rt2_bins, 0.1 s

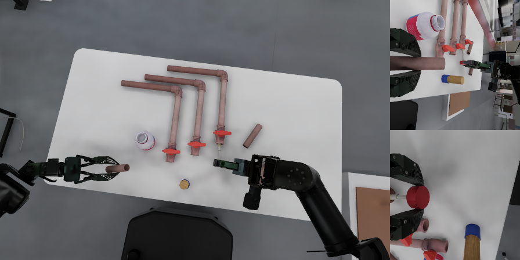R 433 -127 30, 9 59 -80, 0 80 59, 42. L 359 239 113, 16 -89 -42, -98 -18 0, 25. Camera 358 -42 964, 20 3 -98, 14 -99 0

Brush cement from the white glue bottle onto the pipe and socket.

0 126 127 128 128 129 128 255 128 128 128 128 128 128 255
